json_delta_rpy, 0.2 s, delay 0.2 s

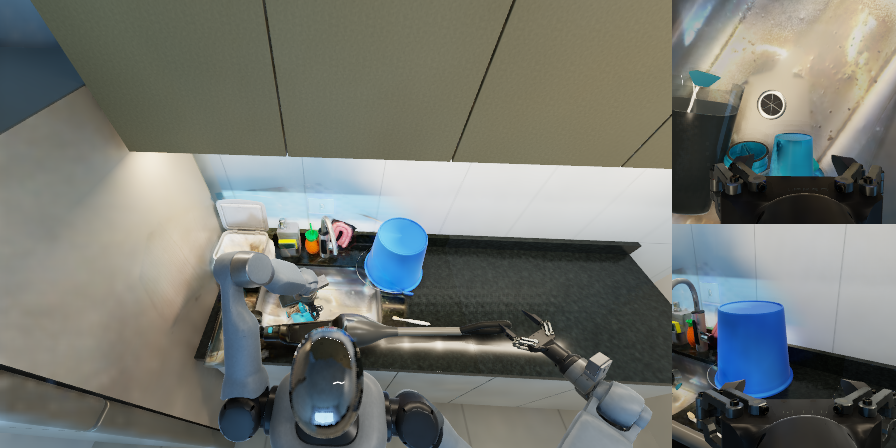R 297 -584 416, 85 45 -28, 47 -88 1, 103. L 421 115 88, 3 0 -100, -82 -57 -2, 86. Camera -93 -18 1277, 67 3 -74, 5 -100 1

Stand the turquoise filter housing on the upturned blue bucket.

{"left": {"position": {"x": -0.3, "y": 0.6, "z": -22.8}, "rotation": {"roll": 0.2, "pitch": 0.2, "yaw": -0.1}, "grip": 0.83}}
